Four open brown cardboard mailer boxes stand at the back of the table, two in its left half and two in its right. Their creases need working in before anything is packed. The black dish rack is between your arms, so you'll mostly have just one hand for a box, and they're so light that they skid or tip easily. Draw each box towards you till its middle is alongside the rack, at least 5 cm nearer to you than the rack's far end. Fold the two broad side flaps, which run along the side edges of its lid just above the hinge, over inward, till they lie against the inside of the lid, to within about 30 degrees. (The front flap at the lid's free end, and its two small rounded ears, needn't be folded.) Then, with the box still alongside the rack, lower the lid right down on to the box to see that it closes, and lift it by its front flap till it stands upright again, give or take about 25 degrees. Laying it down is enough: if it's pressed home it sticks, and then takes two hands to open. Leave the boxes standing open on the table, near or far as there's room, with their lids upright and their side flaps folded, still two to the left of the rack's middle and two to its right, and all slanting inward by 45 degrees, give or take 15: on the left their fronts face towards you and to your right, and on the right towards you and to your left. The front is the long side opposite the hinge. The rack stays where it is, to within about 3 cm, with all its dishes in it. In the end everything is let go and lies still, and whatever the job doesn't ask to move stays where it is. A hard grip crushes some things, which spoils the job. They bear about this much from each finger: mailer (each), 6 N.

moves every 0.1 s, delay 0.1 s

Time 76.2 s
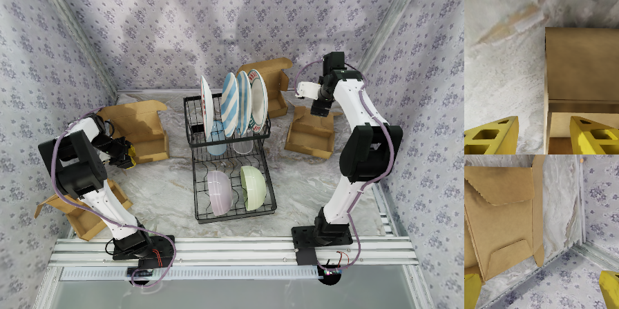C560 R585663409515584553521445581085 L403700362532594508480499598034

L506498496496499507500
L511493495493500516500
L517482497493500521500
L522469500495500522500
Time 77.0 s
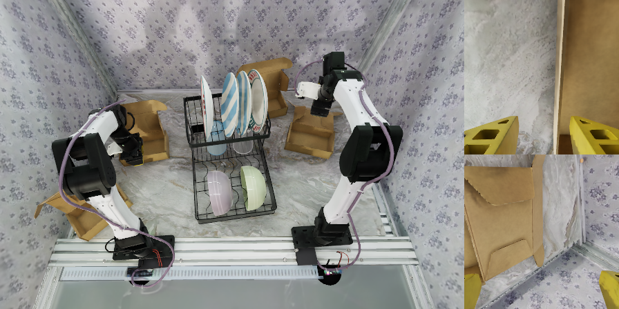C560 R585663409515584553521445581085 L413692363508600499482503598034

L512453508506496510500
L506467501504496507500
L500479495501496505500
L498481495501497504500
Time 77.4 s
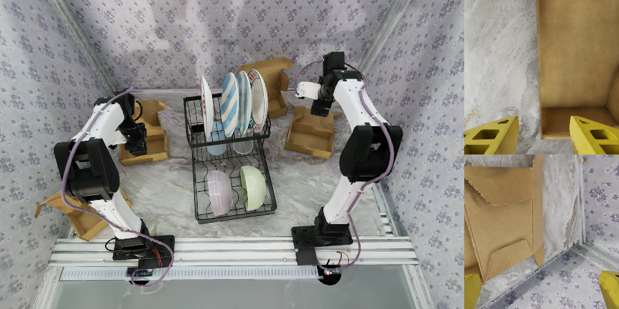C560 R585663409515584553521445581085 L416685366502600503481498598034

L498481496502498503500
L499481497502498503500
L500482499502499502500
L500486500
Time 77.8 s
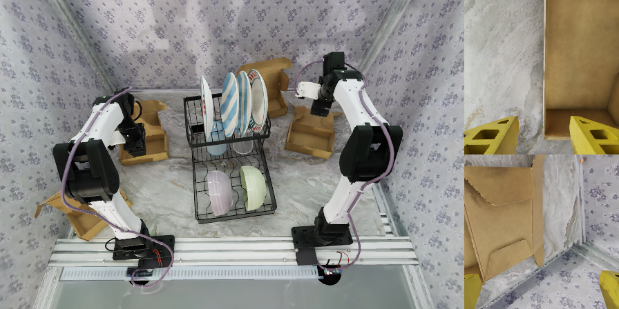C560 R585663409515584553521445581085 L416682365500600503479497598034

L501494500
L502500498
L502502500
L501502501
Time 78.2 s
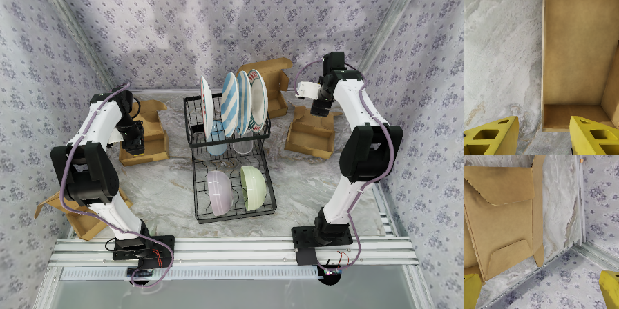C560 R585663409515584553521445581085 L416680365499600504478496598034

hold
hold
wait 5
R495512505494500502500 L499498513508511512515
R491523510489500503500 L498494526516521523515
